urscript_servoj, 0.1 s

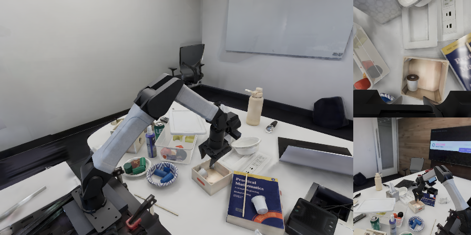R joints -17 138 100 -39 -18 -6, 447 -90 122, 28 23 -93, -13 -95 -27, 47. Camera -105 -469 663, 63 63 -44, 69 -72 -4
servoj([-0.3019, 2.4129, 1.7445, -0.6872, -0.3118, -0.0972])
rq_move(92)

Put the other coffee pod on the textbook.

servoj([-0.2920, 2.4406, 1.7223, -0.6720, -0.3019, -0.0895])
rq_move(94)
